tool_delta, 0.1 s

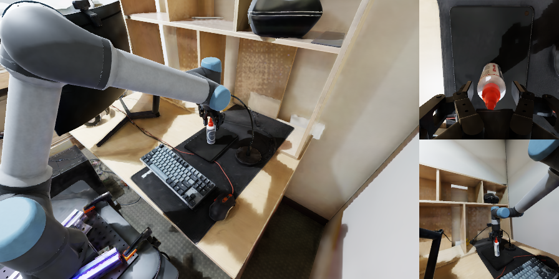R 7 522 703, 0 100 1, 78 1 -62, 56. Camera 646, 0 66 76, 100 0 0

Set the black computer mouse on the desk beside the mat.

R500498500500500500501
